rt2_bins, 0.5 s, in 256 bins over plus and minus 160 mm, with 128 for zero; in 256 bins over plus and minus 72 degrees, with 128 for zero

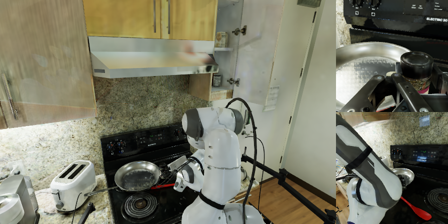R 594 -6 204, 91 37 -18, 38 -92 2, 45. Camera -326 309 903, 89 -34 -31, -36 -93 0

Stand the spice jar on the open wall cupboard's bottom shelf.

0 149 136 138 128 128 128 240
